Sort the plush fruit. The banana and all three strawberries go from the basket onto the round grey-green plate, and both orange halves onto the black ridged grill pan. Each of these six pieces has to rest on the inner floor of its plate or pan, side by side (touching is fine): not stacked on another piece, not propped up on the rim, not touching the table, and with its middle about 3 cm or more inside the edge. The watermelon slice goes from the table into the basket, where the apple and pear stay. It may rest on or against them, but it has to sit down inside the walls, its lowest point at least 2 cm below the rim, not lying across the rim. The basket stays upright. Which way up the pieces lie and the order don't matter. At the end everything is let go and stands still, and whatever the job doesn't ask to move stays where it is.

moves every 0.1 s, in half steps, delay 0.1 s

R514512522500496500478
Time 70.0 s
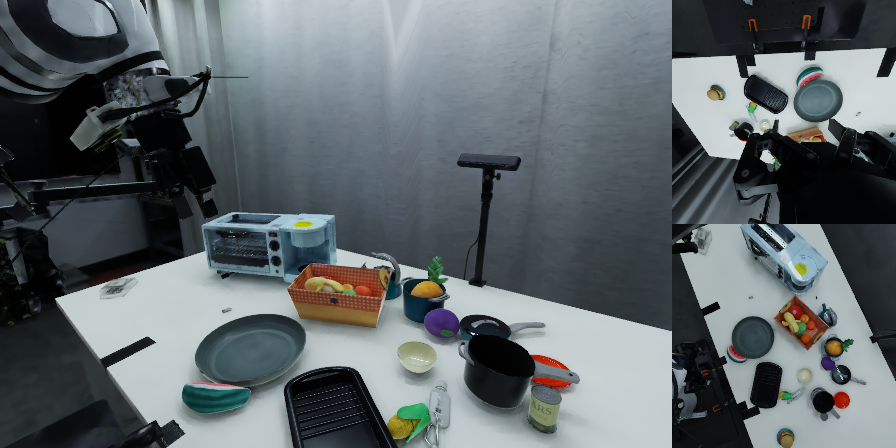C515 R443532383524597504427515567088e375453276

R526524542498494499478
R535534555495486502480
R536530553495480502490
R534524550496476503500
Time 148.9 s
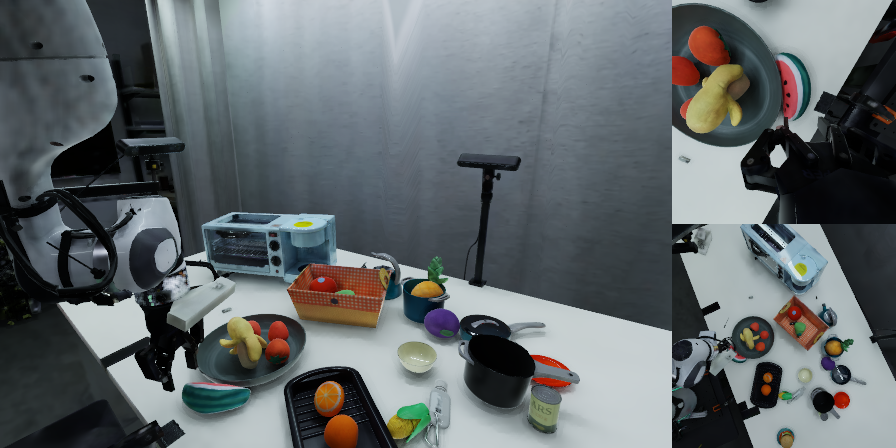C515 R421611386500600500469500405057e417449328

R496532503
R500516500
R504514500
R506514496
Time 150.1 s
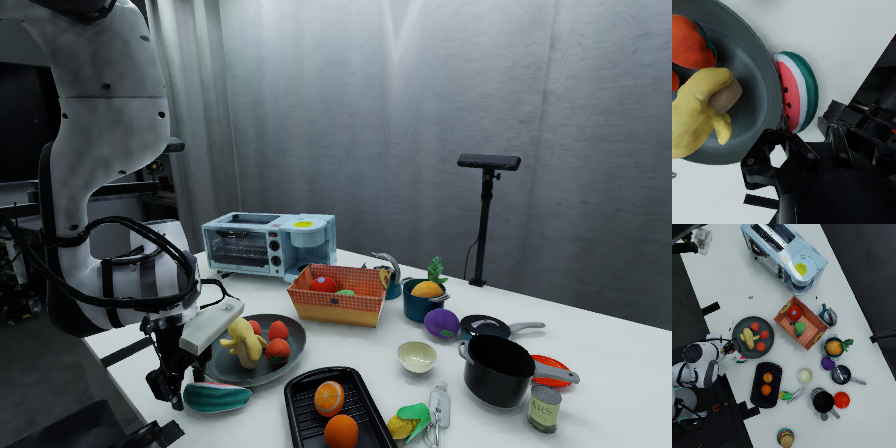C515 R423620385499600500470500405057e426456338

hold
hold
R501502498500500500460
R501504498500500500460
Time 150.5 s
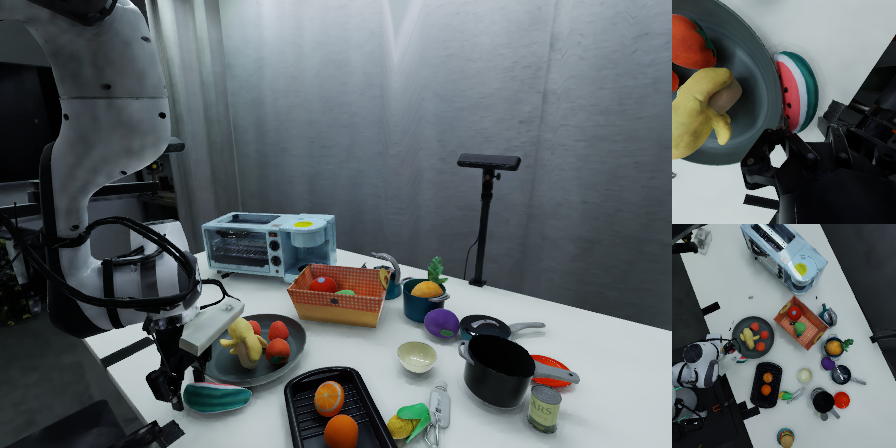C515 R423620385499600500470500405056e426456338

R498506499500500500460
R496508494498500499460
R495508491497500501463
R497506492497500501463
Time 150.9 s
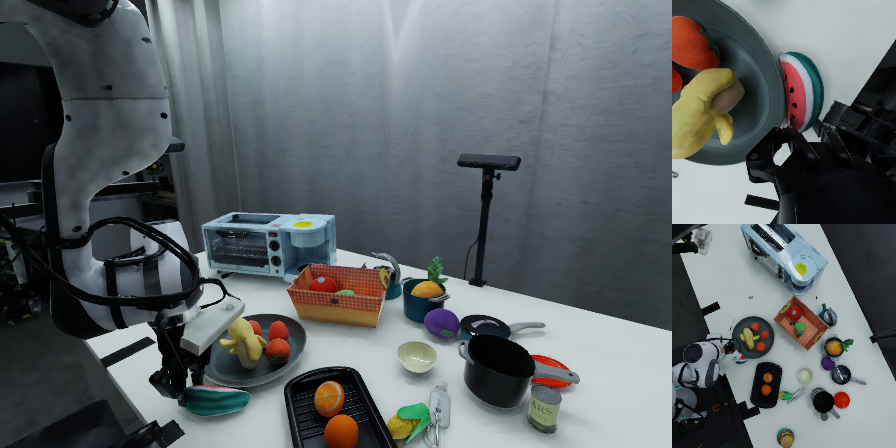C515 R423620386500600501470501405038e426456338

R495498484497500501463
R494490477
R492472471
R494460477
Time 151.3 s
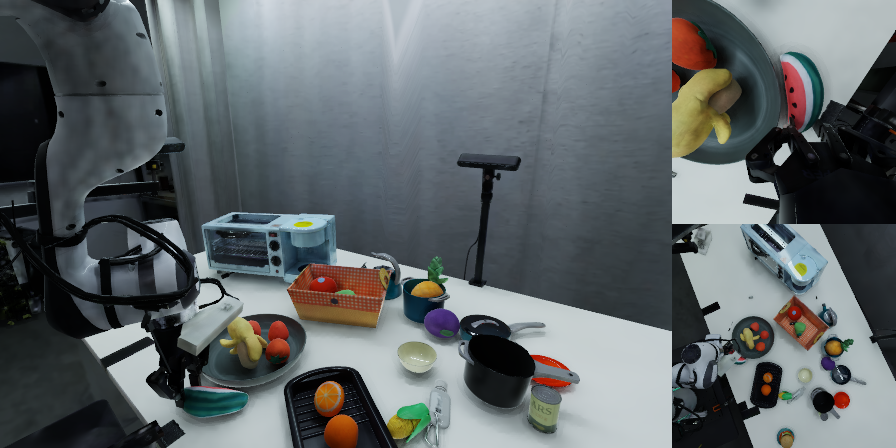C515 R423619384500600500470500405038e424454336

R498436490
R498420495
R498442495e383468443
R496464494e417482466
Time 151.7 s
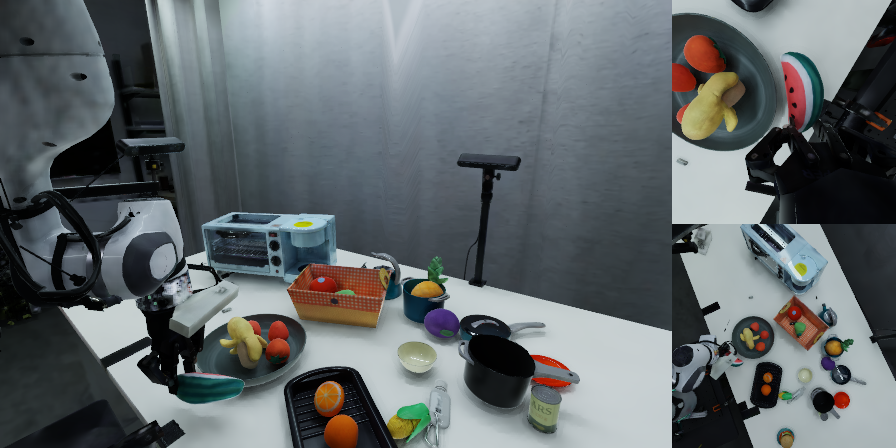C515 R423609382500600500470500405038e414448325

R497484492e453492482
R500498496
hold
hold
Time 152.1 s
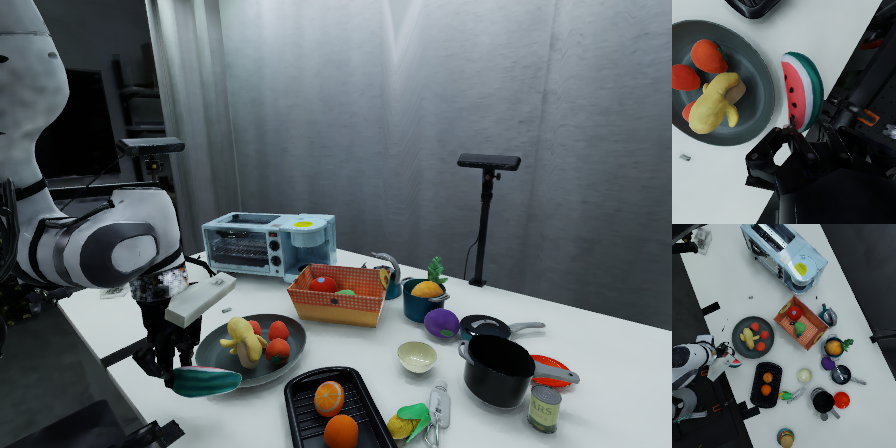C515 R422606381500600500470500405038e405446321

hold
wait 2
R508478511
R520456519
R533448532501508498490
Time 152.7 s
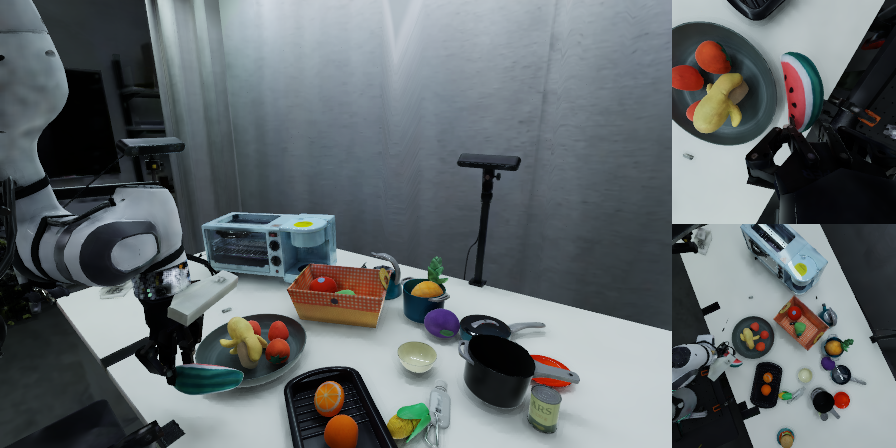C515 R424603383500600500470500405037e404446320

R538460536499516497490
R546478538499518497490
R549480542499518497490
R547480545499520497490
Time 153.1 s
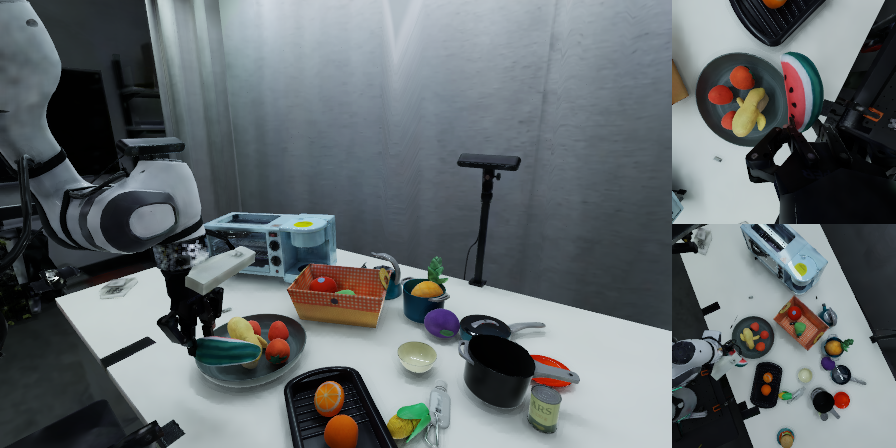C515 R432595391503600501460502409037e400445318

R546480543499522497490
R550482544500522496490
R548486543500524496490
R547488545500526496490
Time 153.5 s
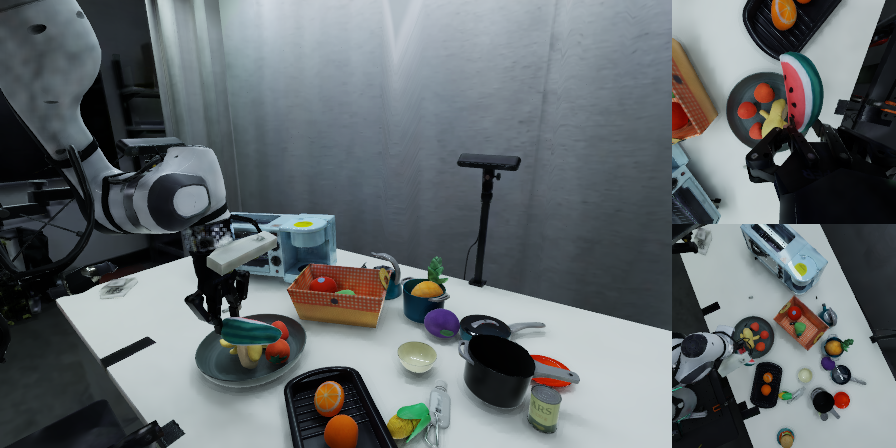C515 R444590401506600501443504418037e409446321

R549486546502524496490
R551486545503524495490
R550488543501526494490
R550490544501528494490
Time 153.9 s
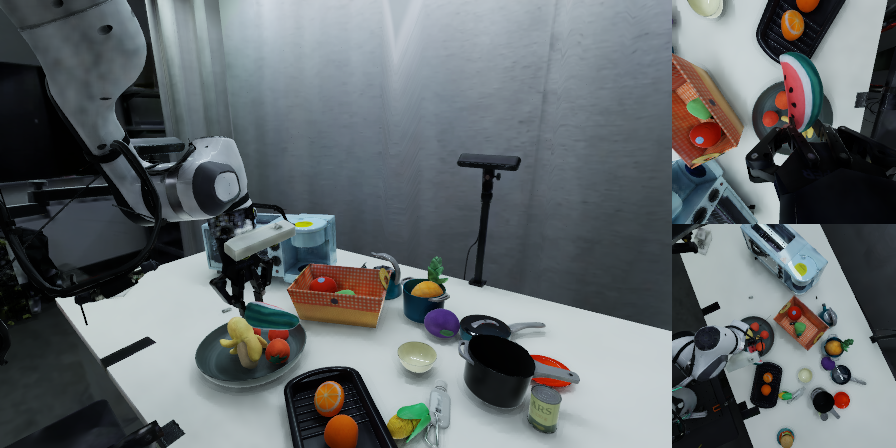C515 R453588410509600501431507428037e418448323

R550490547503528495490
R550490547503528495490
R550492544503528495490
R549492546503528495490
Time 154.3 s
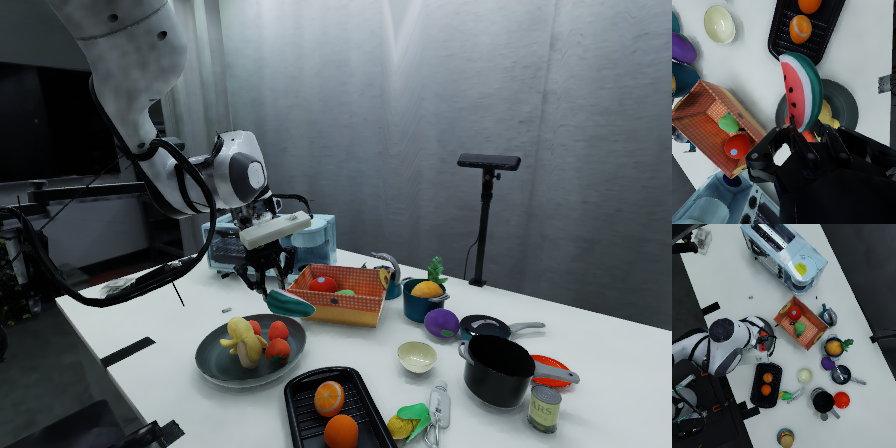C515 R465585420514599501416512447037e428452327

R550494547503528495490
R550494547504528493490
R550494547504528493490
R551494545505528494490
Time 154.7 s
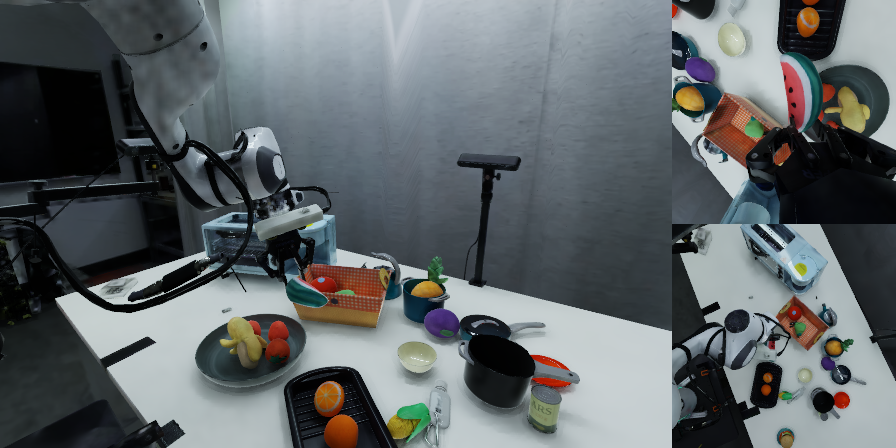C515 R474584429517598501408517464037e435456332

R551494545504528495490
R553498546504528495490
R550498547505528494490
R551498550505526494490
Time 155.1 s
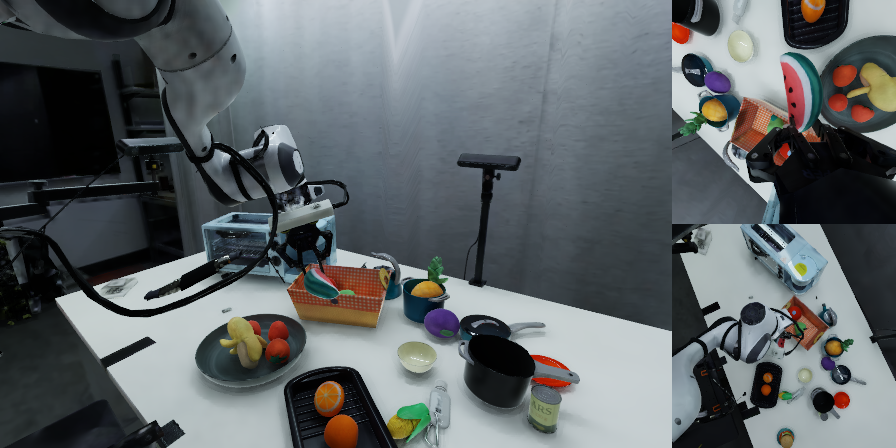C515 R486582440522598502403522488037e440463338

R550498547505526494490
R553498546504526495490
R553500546504524495490
R552500548504522495490
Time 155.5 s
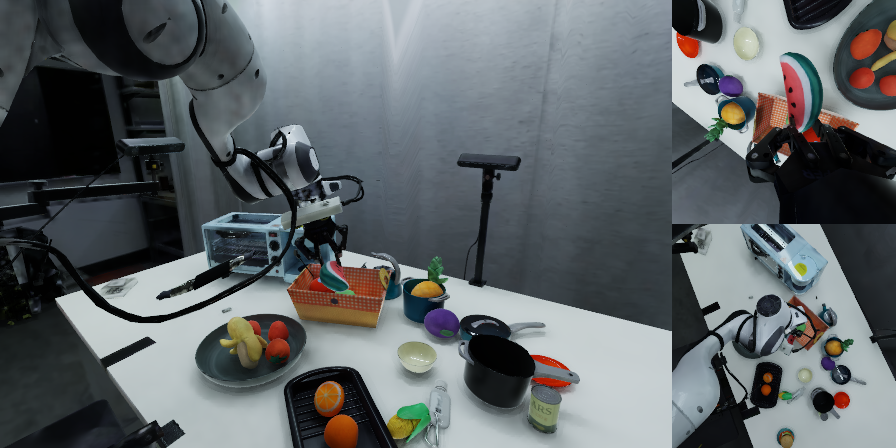C515 R495582448525597501403525505037e444469344

R552502548505522494490
R550504547504520495490
R550504547504520495490
R552508548506520496490
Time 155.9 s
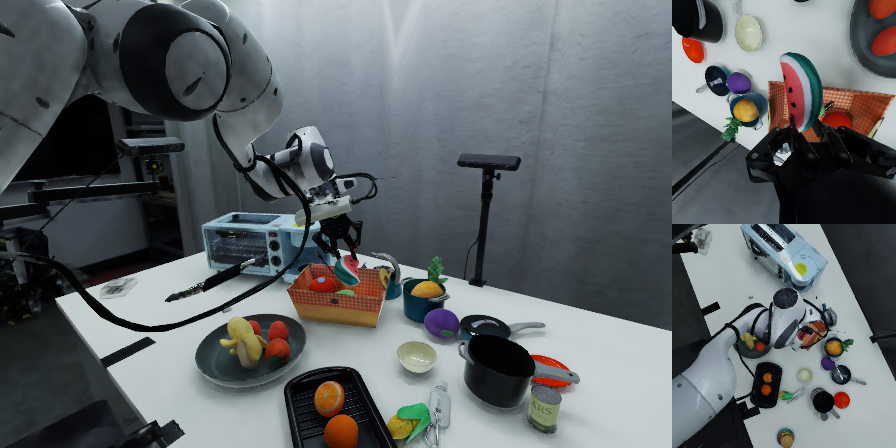C515 R506582458529596501406528521037e447478352

R552510548504518495490
R550516547504512497490
R549520546503508499490
R537538534
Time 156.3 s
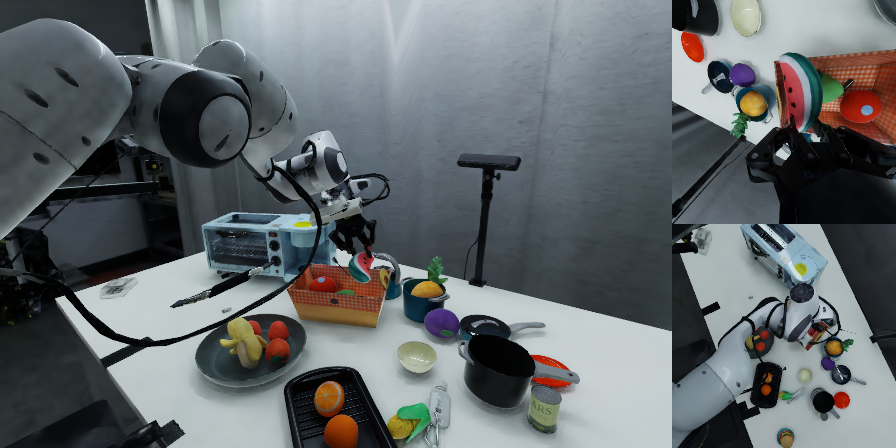C515 R516585467531595502410529533036e449491360

R527552522
R510562512
R504564506
R502560501
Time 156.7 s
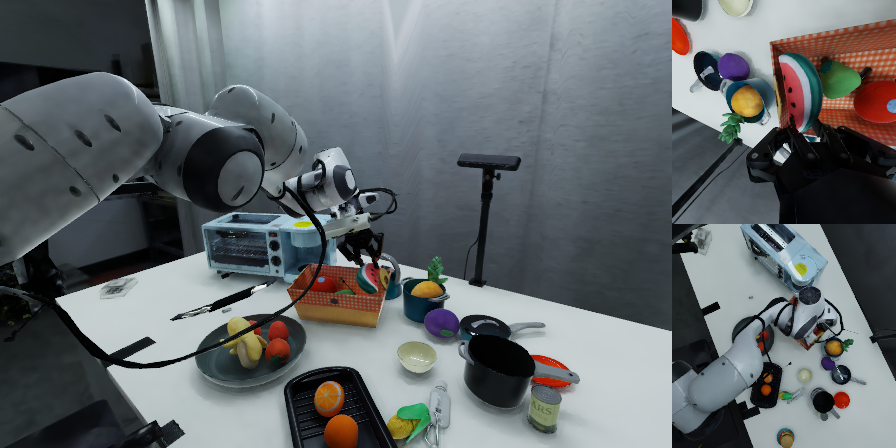C515 R520596471531595502410528533036e450504365

R502550501
R502540501
R502520501
R504516502
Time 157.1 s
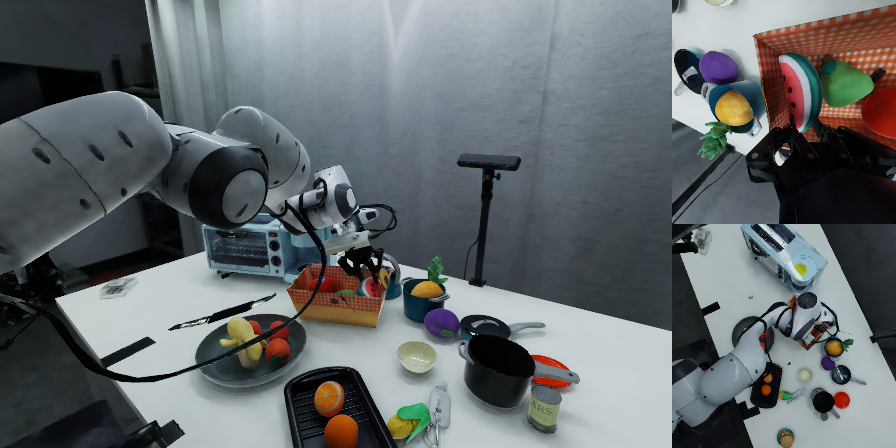C515 R520607471531595502410528533036e451510366

R502518501
R500522500
R502520501
R504514500
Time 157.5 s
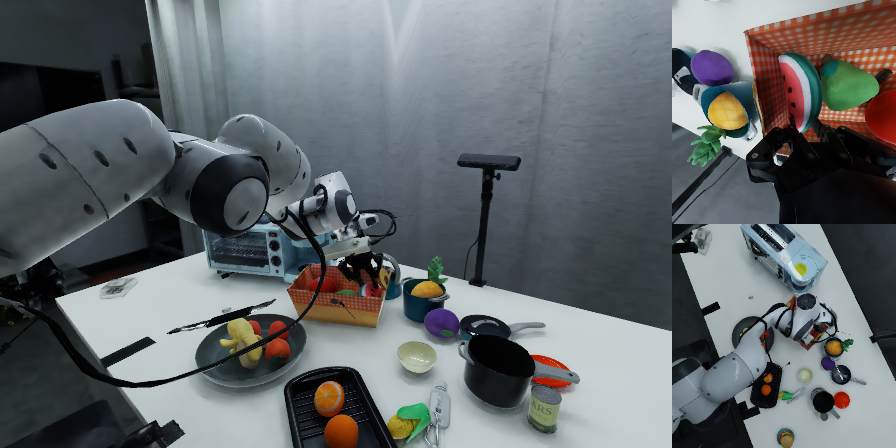C515 R520610471531595502410528533036e451512367

R504514500
R502516501
R502516501
R502510501
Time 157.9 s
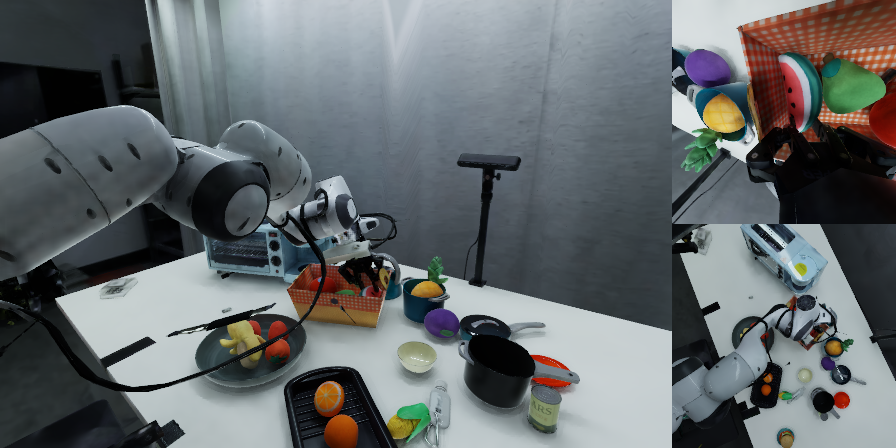C515 R520613471531595502410528533036e451514367

R503504499
hold
hold
R503500499498500499516
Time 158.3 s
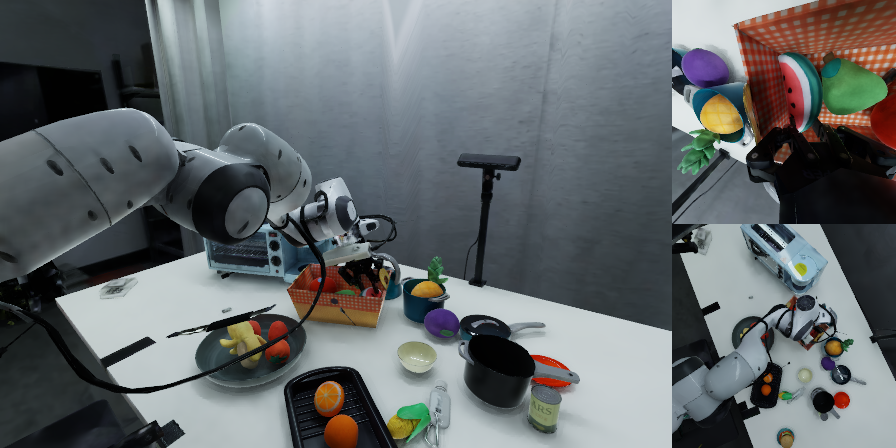C515 R520614471531595502410528533036e451515367

R503498499498500499516
R496482498500500500516
R489466499500500500510
R479442497
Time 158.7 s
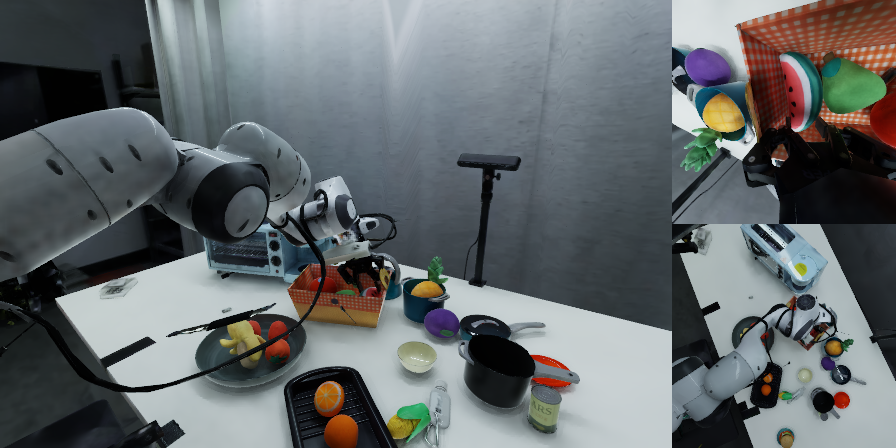C515 R520611471531595502410529533051e450513367

R472430498
R467416495
R465410494
R462410486
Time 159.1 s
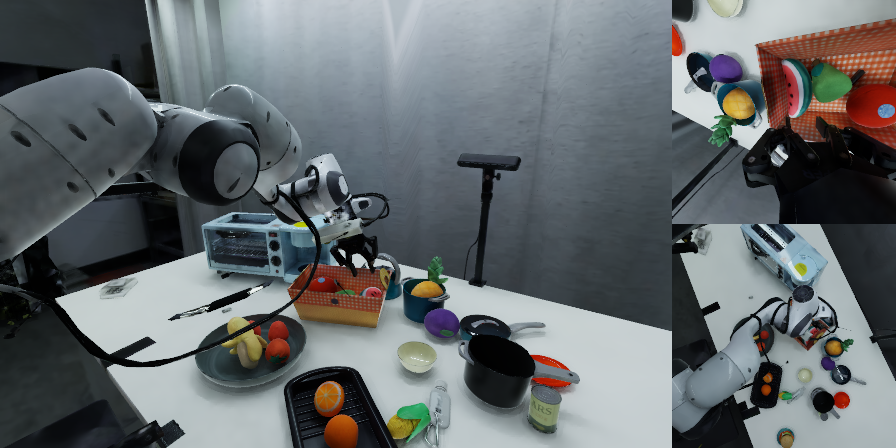C515 R514593472532595502410529533051e448498364

R460416478
R459432465
R460442458
R463460457
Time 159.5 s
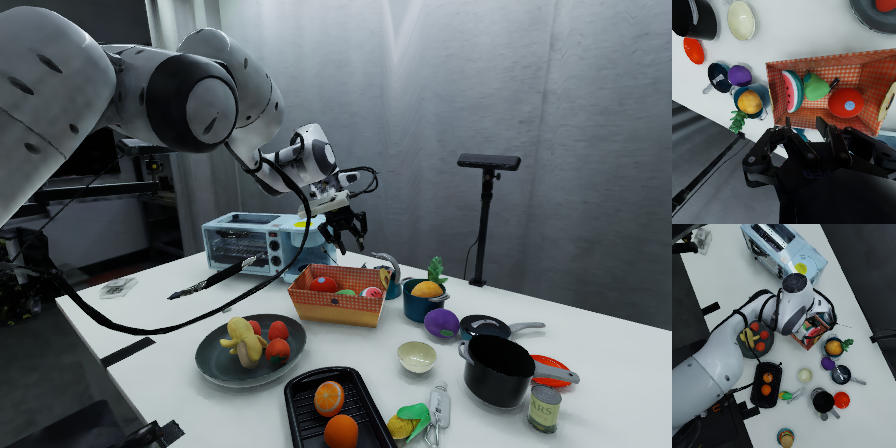C515 R507578467532595501410529533051e444484359

R465468458
R479486474
R492496489
R501504503
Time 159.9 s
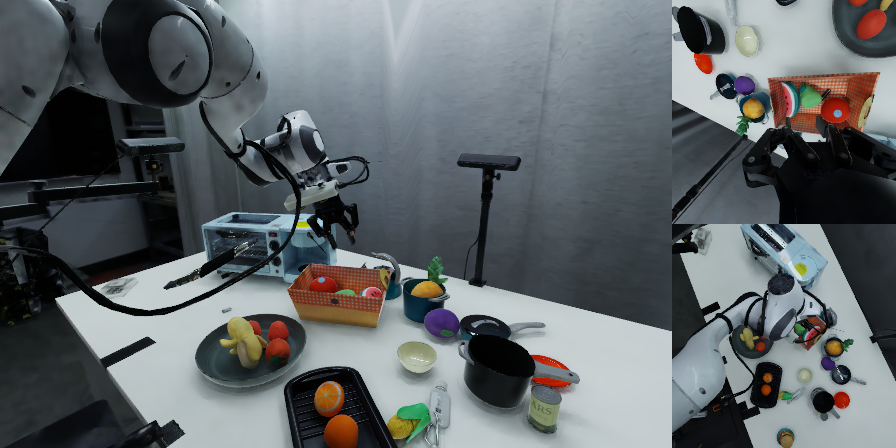C515 R502572460532595501410529533051e441474353

R498504504
hold
hold
hold
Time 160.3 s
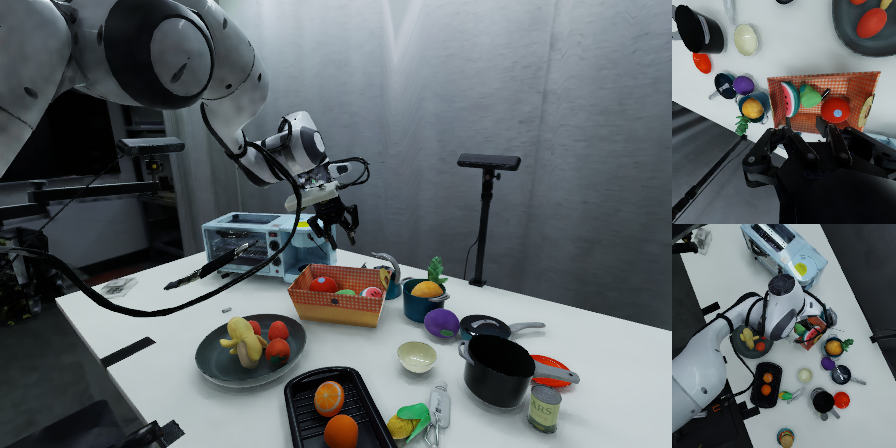C515 R502573461531595501410529533051e441474353

hold
hold
hold
hold
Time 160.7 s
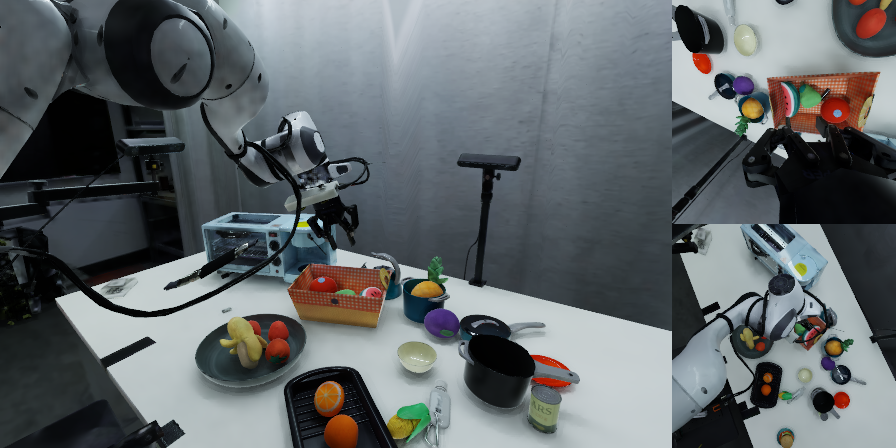C515 R502573461531595501410529533051e441474353

hold
hold
hold
hold
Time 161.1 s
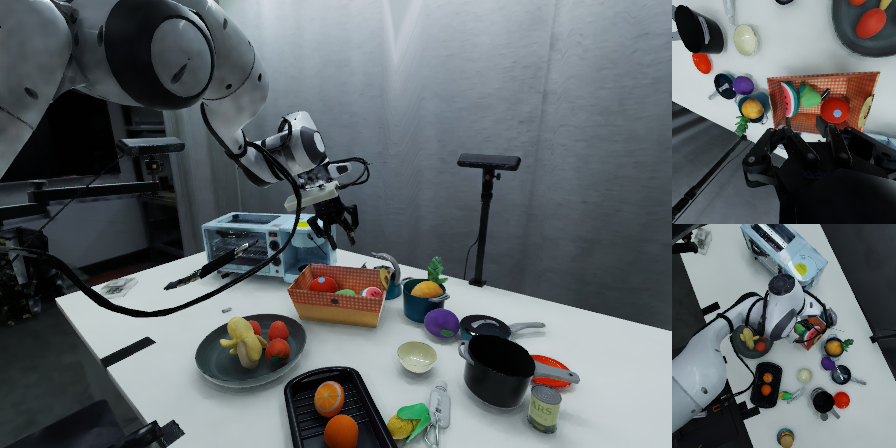C515 R502573461531595501410529533051e441474353

hold
hold
hold
hold
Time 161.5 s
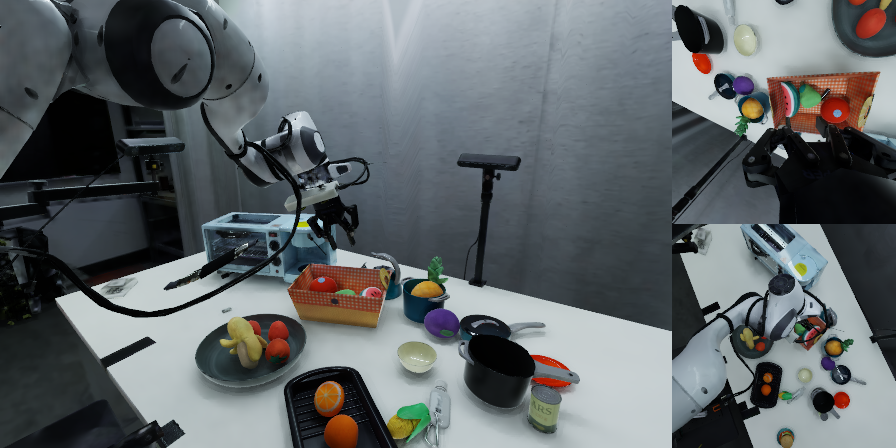C515 R502573461531595501410529533051e441474353

done
